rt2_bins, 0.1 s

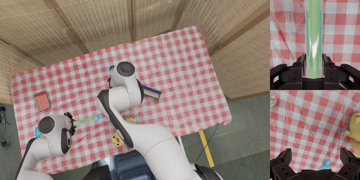R 519 -63 247, -8 25 -97, -95 -30 0, 85. L 429 228 132, -1 0 -100, 100 0 -1, 26. Camera 353 -126 1210, 16 -4 -99, -26 -96 0

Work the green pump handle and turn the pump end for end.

0 128 128 128 128 128 128 0 128 128 112 127 129 139 255
